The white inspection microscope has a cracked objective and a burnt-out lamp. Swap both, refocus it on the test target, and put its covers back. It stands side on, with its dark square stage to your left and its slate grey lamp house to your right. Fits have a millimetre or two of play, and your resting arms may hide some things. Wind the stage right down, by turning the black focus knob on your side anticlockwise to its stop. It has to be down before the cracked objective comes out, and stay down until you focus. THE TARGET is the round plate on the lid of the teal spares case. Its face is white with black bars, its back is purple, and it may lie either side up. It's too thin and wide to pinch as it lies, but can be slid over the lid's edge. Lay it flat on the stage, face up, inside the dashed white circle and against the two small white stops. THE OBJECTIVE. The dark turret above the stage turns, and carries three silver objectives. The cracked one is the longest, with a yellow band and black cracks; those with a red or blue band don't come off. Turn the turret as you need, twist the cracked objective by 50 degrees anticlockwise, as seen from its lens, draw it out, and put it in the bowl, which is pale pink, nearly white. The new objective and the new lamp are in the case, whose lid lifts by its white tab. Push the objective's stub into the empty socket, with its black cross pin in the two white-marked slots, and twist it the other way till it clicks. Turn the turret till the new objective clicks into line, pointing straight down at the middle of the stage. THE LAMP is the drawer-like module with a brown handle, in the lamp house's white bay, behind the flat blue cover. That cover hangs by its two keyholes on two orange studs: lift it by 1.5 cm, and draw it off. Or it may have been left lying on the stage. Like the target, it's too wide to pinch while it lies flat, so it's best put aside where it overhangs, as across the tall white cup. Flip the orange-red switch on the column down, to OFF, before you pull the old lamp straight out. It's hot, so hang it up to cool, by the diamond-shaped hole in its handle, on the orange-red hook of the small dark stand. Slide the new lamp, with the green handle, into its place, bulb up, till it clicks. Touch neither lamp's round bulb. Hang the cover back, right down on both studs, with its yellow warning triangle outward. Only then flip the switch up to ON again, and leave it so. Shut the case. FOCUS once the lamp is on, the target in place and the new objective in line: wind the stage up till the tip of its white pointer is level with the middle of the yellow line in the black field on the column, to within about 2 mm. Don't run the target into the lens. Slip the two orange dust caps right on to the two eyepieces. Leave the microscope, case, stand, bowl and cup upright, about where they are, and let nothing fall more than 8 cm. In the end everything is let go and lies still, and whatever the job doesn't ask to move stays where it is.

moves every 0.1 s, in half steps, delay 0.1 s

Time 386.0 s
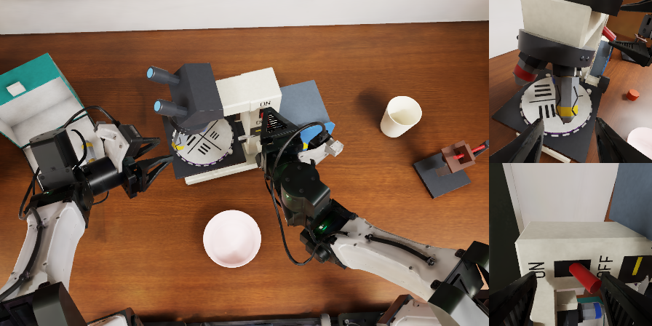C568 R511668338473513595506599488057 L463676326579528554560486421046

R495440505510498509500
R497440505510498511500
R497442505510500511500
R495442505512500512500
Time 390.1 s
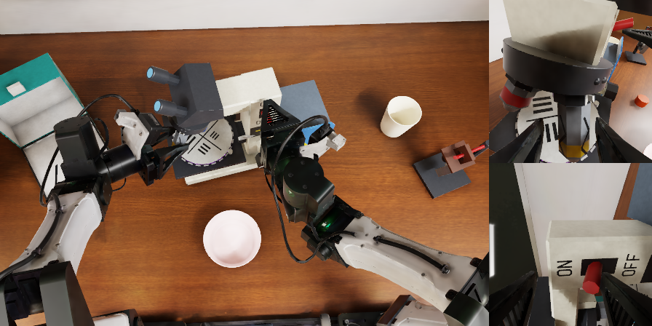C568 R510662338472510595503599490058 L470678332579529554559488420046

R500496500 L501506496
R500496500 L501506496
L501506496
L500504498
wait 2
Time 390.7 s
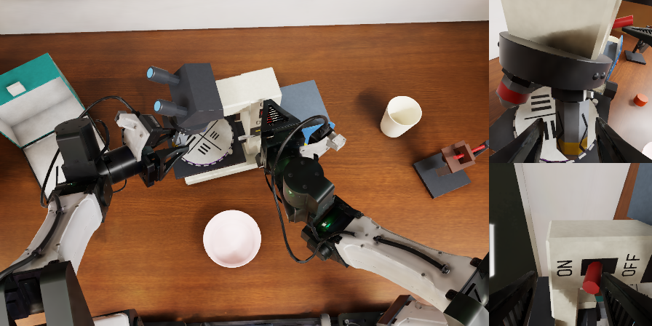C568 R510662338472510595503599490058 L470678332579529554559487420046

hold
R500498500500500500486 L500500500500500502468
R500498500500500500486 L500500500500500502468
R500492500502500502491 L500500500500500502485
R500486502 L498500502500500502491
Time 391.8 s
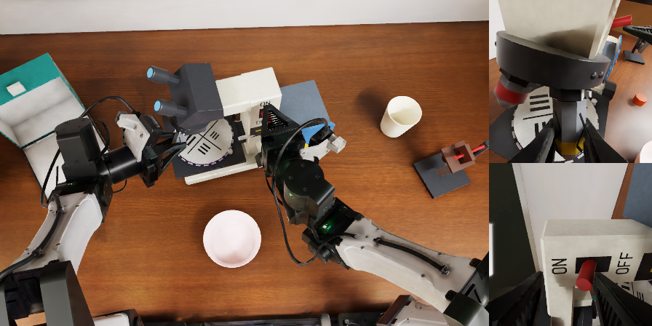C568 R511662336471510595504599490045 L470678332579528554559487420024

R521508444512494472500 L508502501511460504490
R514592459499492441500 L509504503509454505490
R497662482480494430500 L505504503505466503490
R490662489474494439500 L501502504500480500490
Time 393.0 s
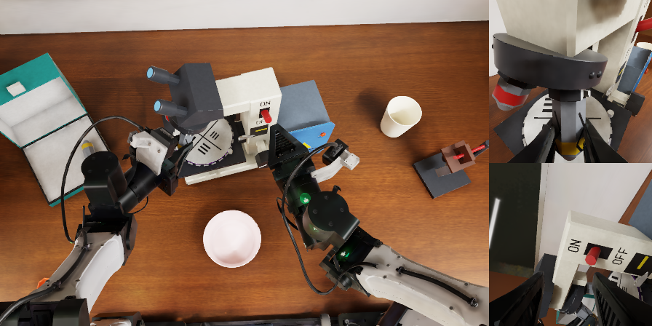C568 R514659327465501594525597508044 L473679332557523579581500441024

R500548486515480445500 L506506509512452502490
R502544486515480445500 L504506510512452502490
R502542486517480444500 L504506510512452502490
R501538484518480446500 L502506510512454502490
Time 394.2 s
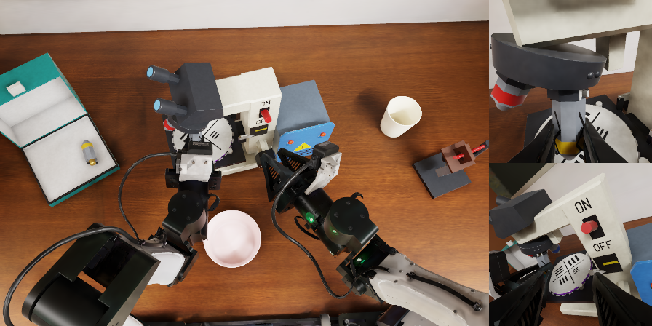C568 R512668320440507580571550549044 L476681335498505600599512502024

R506534485512486462500 L496498503
R508534487509488466500 L496500503
R508532487510488464500 L496500503
R508534487512486462500 L496500503
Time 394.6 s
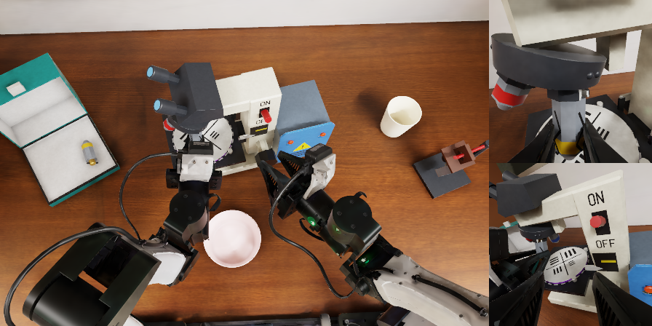C568 R512670319436511576574534558044 L476681335497505600599512503024

R508530489509488468500
R509526490504492477500
R507524493500496486500
R510522496497500492500
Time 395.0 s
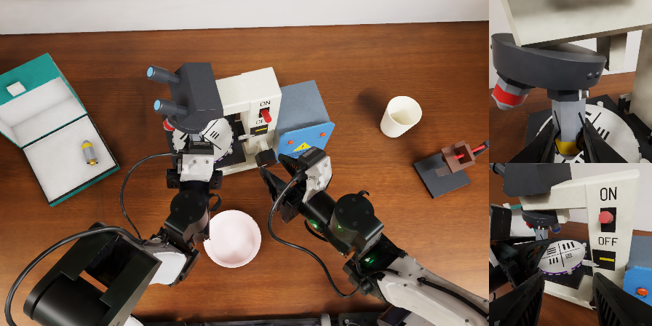C568 R512671317433514573574520564044 L476681335496505600599512503024

R510522498493502495500
R510522498493502495500
R508518499493502497500
R506510499
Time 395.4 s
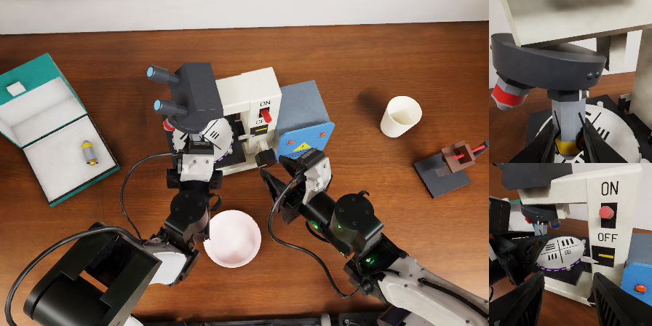C568 R512673317433516573574518564044 L476681335496505600599512503024

R504506499
R502504500
hold
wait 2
L500500502502502500525
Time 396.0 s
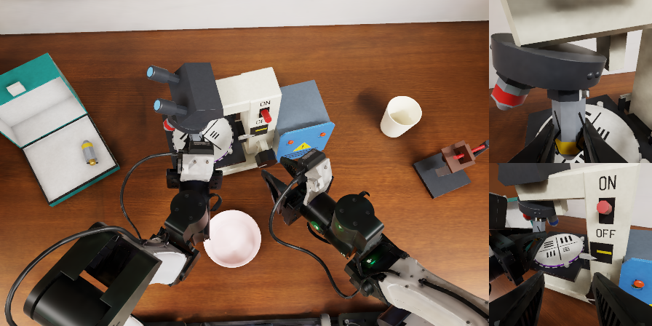C568 R513674317434517573575518564044 L476681335496505600599512503024

L500498502502502500525
L500496500502502500515
L500486500
L498486500
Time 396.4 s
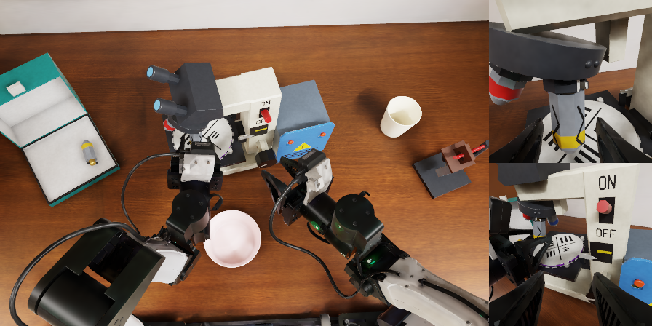C568 R513674317434517573575519564044 L476683335496507600599513503047

L498486500
L500486478
L505486455
L499500441496510501500
L492518438489520506500
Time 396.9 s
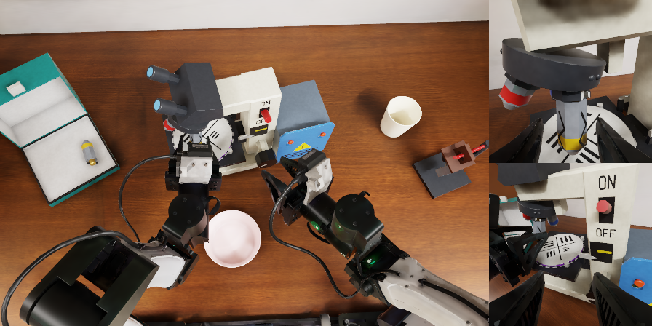C568 R513674317434517573575519564044 L476679332497504600599512503047

L488528451483532509500
L492532465481544509500
R481504507501498504500 L498532474481552507500
R464508514503496508500 L510532472481560505500
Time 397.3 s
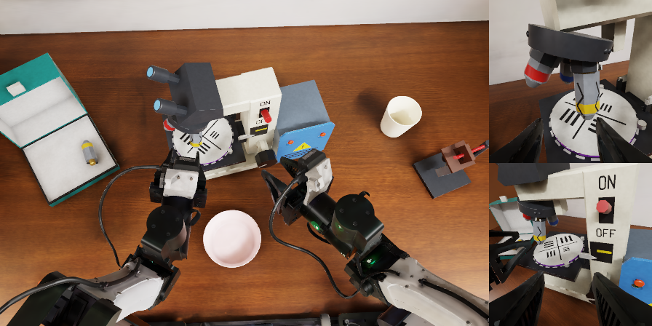C568 R513674317434517573575519564044 L471681326507512599599515492047

R439516522502494512500 L519526468483562505500
R423516523502492514500 L523520468487564504500
R427504522502492514500 L527514469490556504500
R426494528505494517500 L524504474492556503500
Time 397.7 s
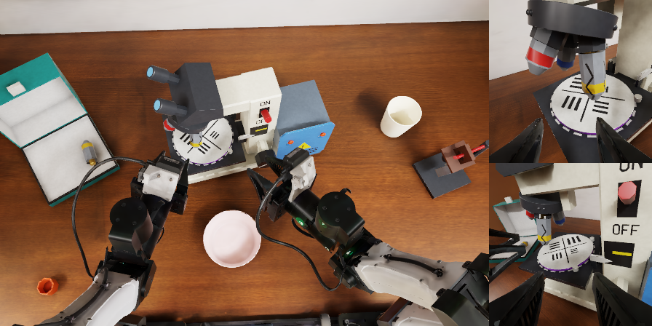C568 R505679320430514570571522567044 L467684325527521594594514469047

R420490533508496521500 L517488479494554503500
R422496531507496519500 L512472486500550502500
R422502531505496517500 L505450491508552501500
R418502532505496519500 L495446495507554503500
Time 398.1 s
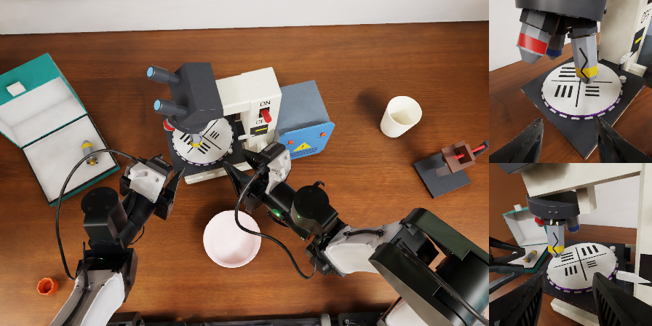C568 R494681324426506568566526570044 L465685323544528585587511451047

R420500529505496519500 L493444495509552503500
R446498519504498513500 L490434504512552502500
R471490511503500508500 L483436507512552500500
R485484507503502508500 L478432514514550502500
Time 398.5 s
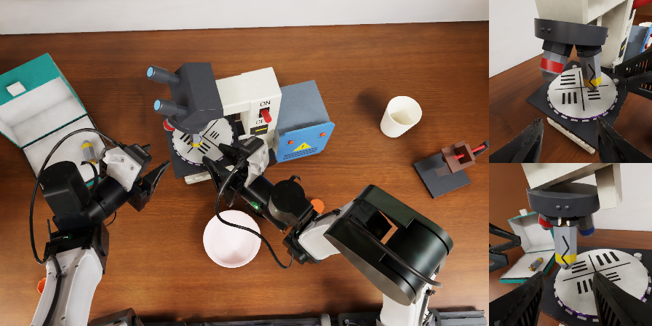C568 R484683327424500565562530572044 L459678324560530574576508435047

R487482506505502505500 L480434524514552502500
R487484506505502505500 L485442533514552502500
R487484506505502505500 L486452537521546503500
R488490504 L498472535521544505500
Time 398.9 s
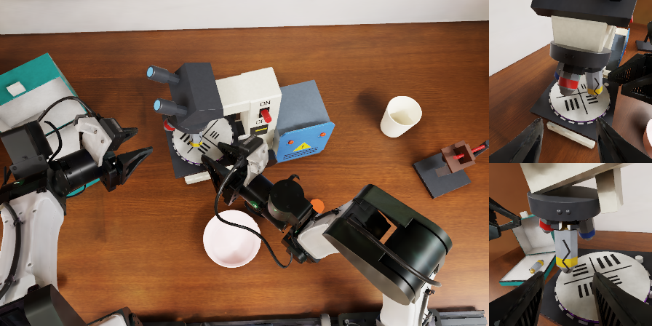C568 R484682328424498566562530572044 L454670329575533557561500420047

R494496503 L507488531515540504500
R496498501 L513498530515536504500
R498498502 L518504523513532504500
L525506516511528502500
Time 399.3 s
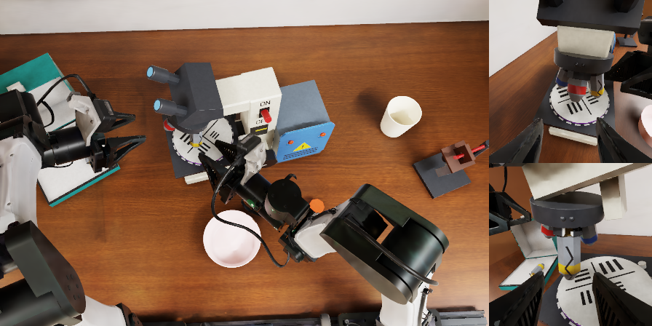C568 R482681328425497566562530572044 L452668333584534543546499411047

L524508512508526501500
L524512508504522499500
L522514509502522500500
L522514509500518498500
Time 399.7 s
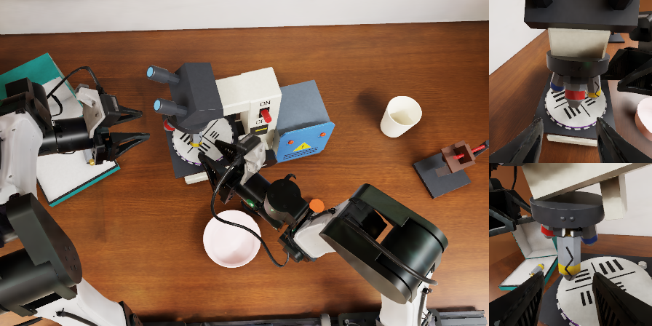C568 R482681328425497566562530572044 L455669335588535533536499407047

L517514507502514500500
L513512504502510500500
L512508500500506498500
L512508500
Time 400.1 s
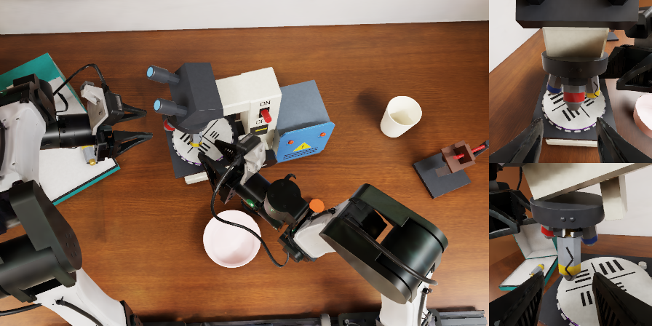C568 R482681328425497566562530572044 L456670335589535529531501405047

L512508500
L512508500497504496500
L508508501
L506504501
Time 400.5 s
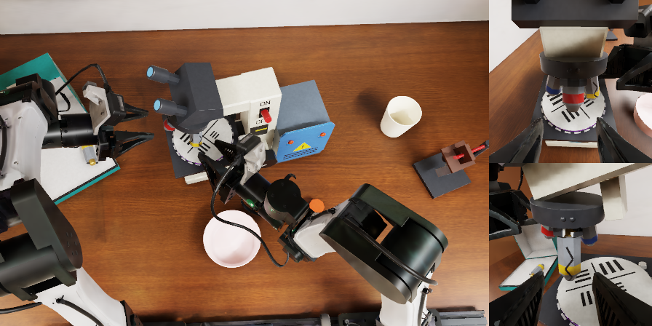C568 R482681328425497566562530572044 L456671336589535528529501404047

hold
L502496500
hold
hold
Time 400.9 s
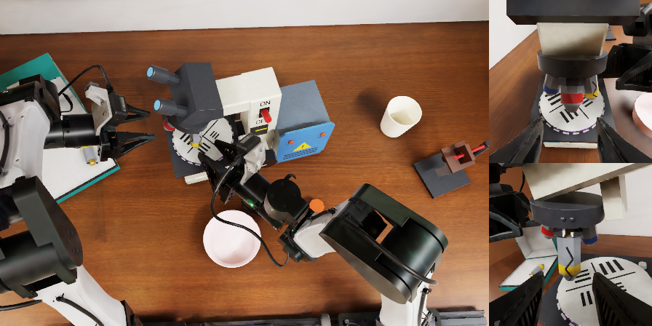C568 R482681328425497566562530572044 L457671335590535527529500404047

hold
hold
hold
hold
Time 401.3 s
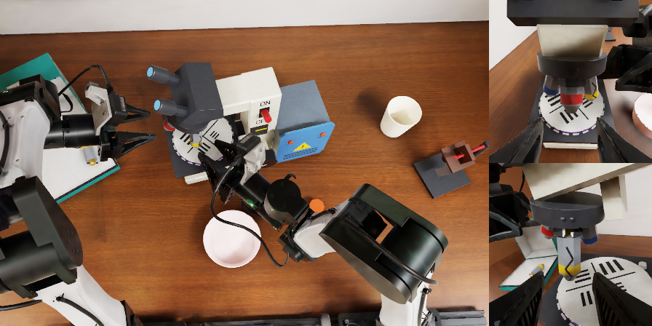C568 R482681328425497566562530572044 L457671335590534527529500404047

hold
L513504504500500500495
L526510508500500500495
L537512504
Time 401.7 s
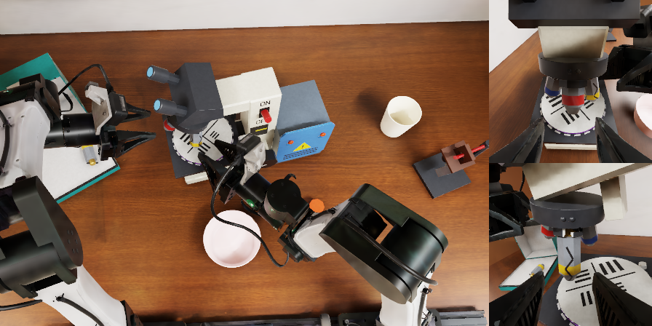C568 R482681328425497566562530572044 L458671337590534528528503404044

L539514494491498497500
L533506489489496498500
L522494486491496497500
L518490487494496499500
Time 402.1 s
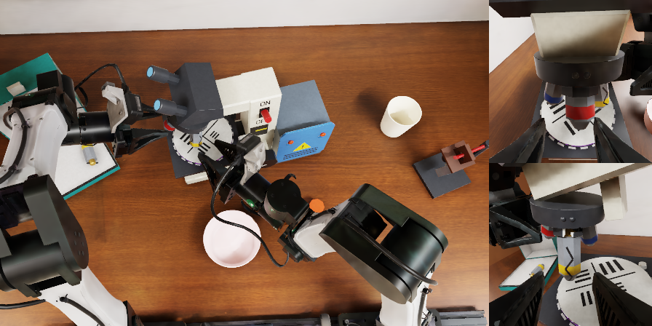C568 R482681328425497566562530572044 L463675339590534527528503404043

L518494489
L522496488
L524496488
L522496486
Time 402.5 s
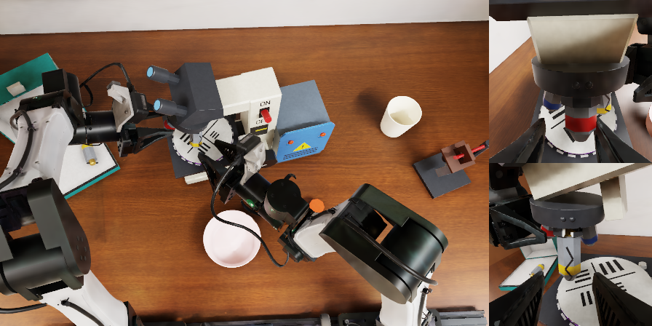C568 R482681328425497566562530572044 L465675340590534528528503404043

L514494486
L510494484
L506492487
L506492487
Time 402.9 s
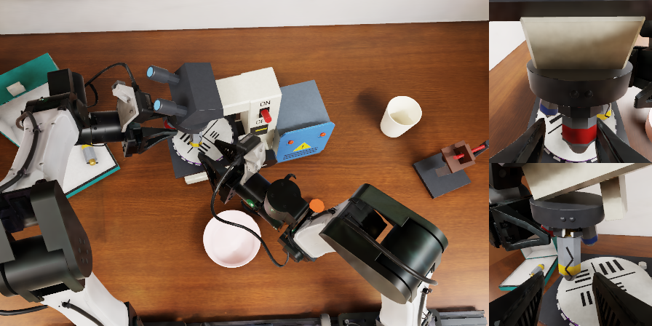C568 R482681328425497566562530572044 L466675340590534527529501404043

L506492487
L506492487
L504494489
L501498494
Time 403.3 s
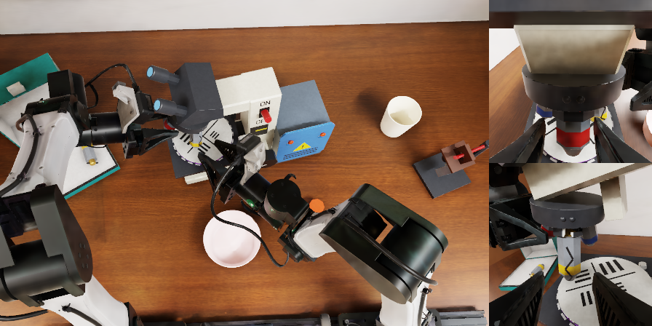C568 R482681328425497566562530572044 L467674338590533528529501404043

L500504498
L500506498
L498504500
hold
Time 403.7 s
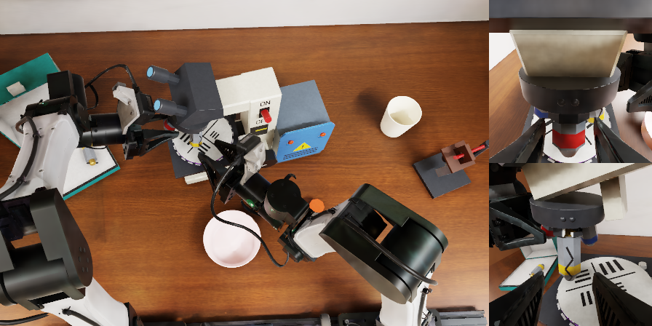C568 R482681328425497566562530572044 L467674338590534528529500404043

hold
hold
hold
L500500500502502500471
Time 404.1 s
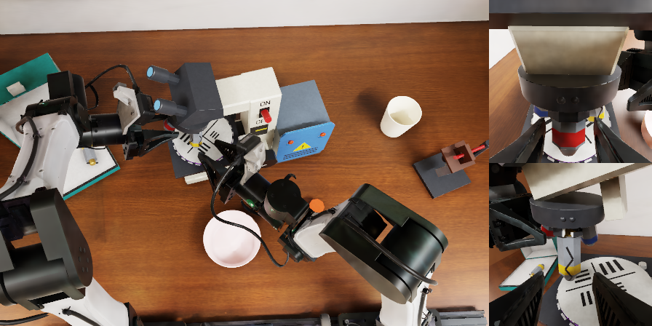C568 R482681328425497566562530572044 L467674338590534528529500404043

L500500500502502500471
L500498500502500500487
L498498502502500500491
L500500500500500500491
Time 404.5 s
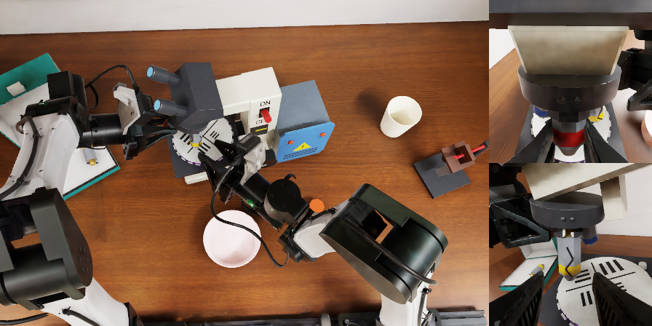C568 R482681328425497566562530572044 L467674338590534528529500404024

L500500500500500500491
R491500508
R481500517
R475502520
R477506518500498498500
R482508515
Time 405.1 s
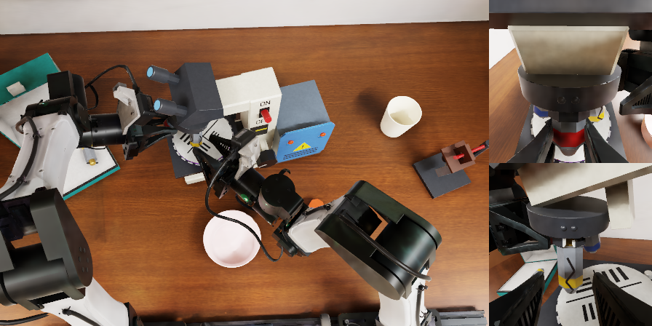C568 R479680331425495566562530572044 L467674338590534528529501404025

R487508508
R489508508
R487508508
R486508510
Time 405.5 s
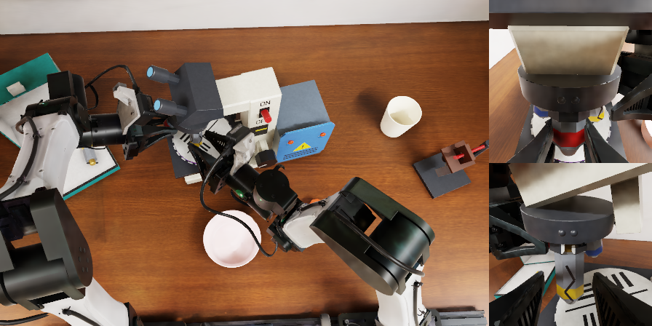C568 R477680333425495566562530572044 L467674338590534528529501404025

R486508510
R489506508
R495506505
R498506500
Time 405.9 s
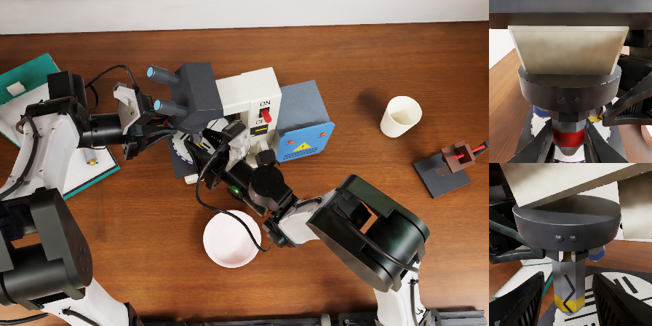C568 R475680335425495566562530572044 L467674338590534528529501404025

R498508500
R498508500
R498508500
R498506498
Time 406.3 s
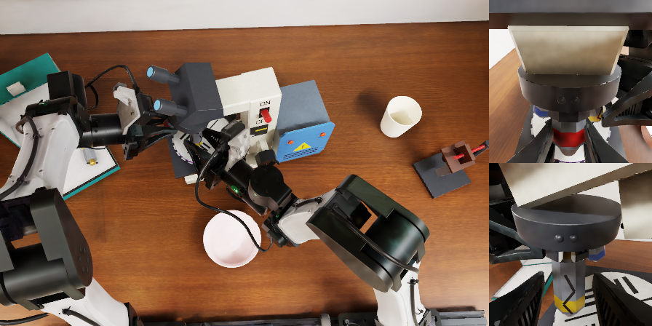C568 R475681335425496566562530572044 L467674338590534528529501404025

hold
hold
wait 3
R500500500502500500470
R500500500502500500470
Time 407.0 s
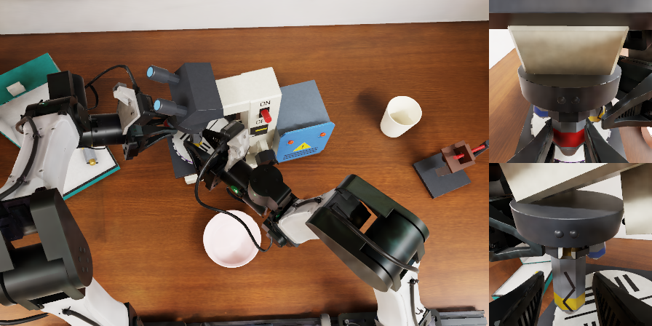C568 R475681335425496566562530572036 L467674338590534528529501404025

R500500500502500500486
R500500500502500500490
R500500500500500500490
R500500500500500500490
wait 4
R500500500500508498490
R500502500501516494490
R502502500500526490490
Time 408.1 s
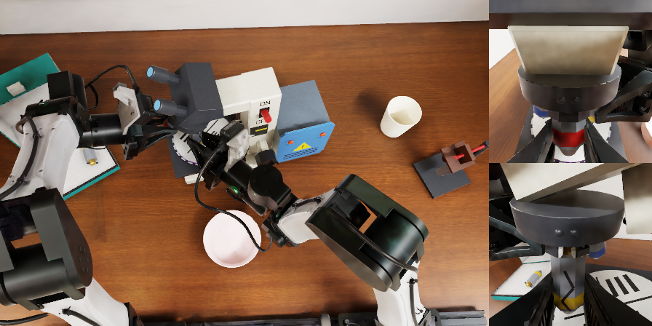C568 R475681335425496566563529572024 L467674338590534528529501404025

R502500502498534488490
R504498501498538486490
R504496501498542486490
R507496503498542486490
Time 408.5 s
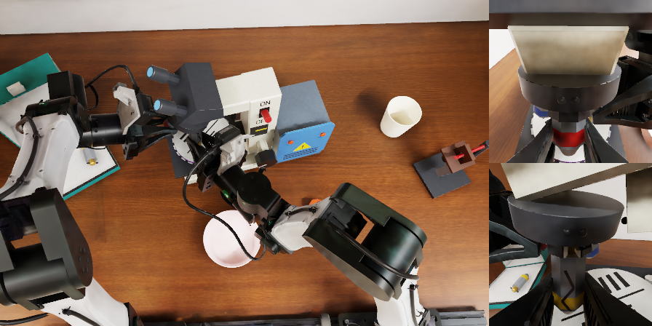C568 R475682335436500577575526561024 L467674338590534528529501404025

R507496503498542486490
R507496503498540486490
R507496503498540486490
R507496503498540486490
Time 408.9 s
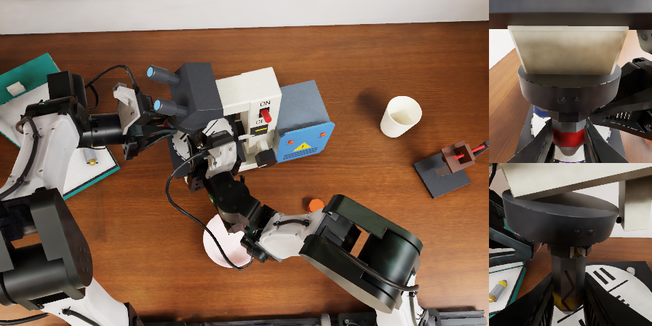C568 R475682335454505589587521544024 L467674338590534528529501404025

R507498503498540486490
R506500501498538486490
R506500501500538488490
R506500501500538488490
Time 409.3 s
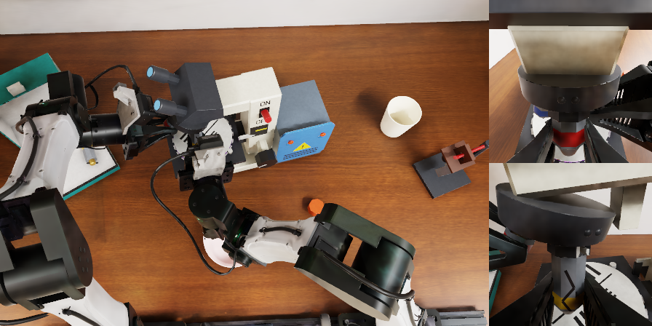C568 R476682335474510596596513524024 L467674338590534528529501404025

R506500501498538488490
R506498501498536490490
R506498501499536492490
R504498501500524498490
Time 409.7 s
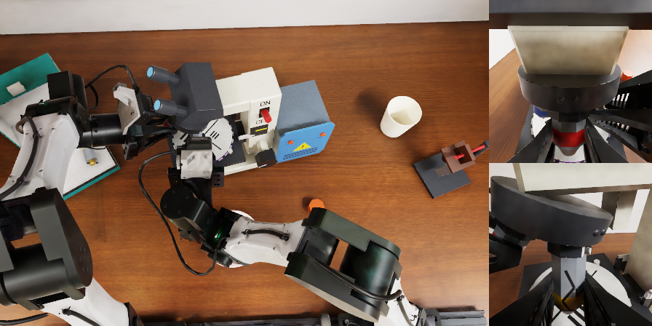C568 R476682335495512599600504504024 L467674338590534528529501404025

R502498500501514504490
R502506498501504504490
R499512496501498504490
R499518494
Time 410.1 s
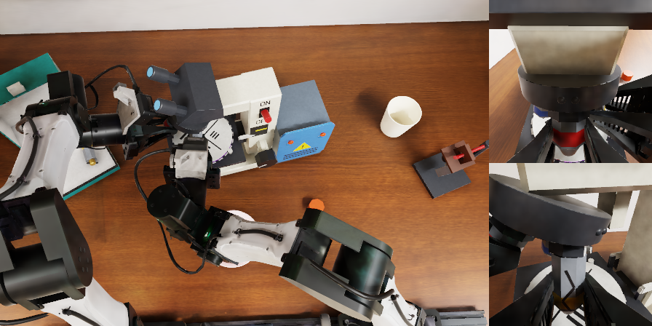C568 R476682335502512599600503497024 L467674338590534528529501404025

R499522492500496502490
R500528490498494500490
R502534488498492498490
R502534488497492494490
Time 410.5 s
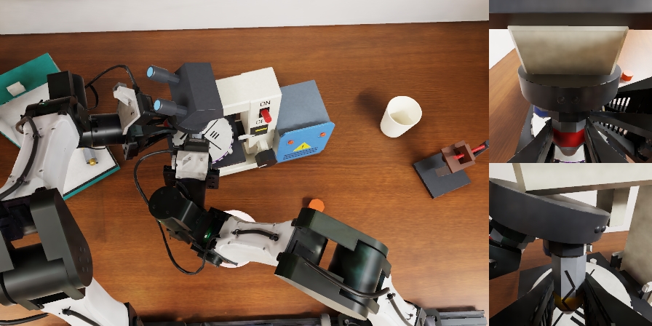C568 R476682335502510600600508498024 L467674338590534528529501404025

R502530489497494492490
R505524491497496492490
R505522491497496492490
R505522491497496492490
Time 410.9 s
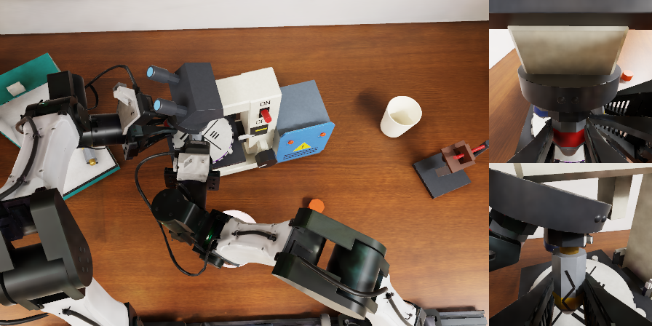C568 R476683335500510600600509499024 L467674338590534528529501404025

R505522491497496492490
R503516491497498494490
R503504493
R501498496
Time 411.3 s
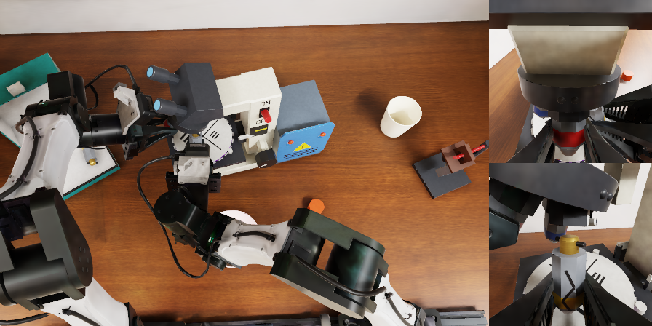C568 R476686334498511599600506502024 L467674338590534528529501404025

R504498497
R504498499
R504498499
R504496499
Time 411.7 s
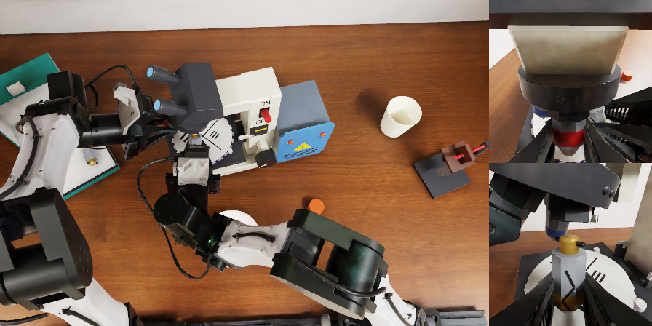C568 R476687334497512599600505502024 L467674338590534528529501404025

R504496499
R504494501
R502494502
R502494502
R502494502 L500500500500500500519
R502494500 L500500500500500500519
R500494500 L500500500500500500511
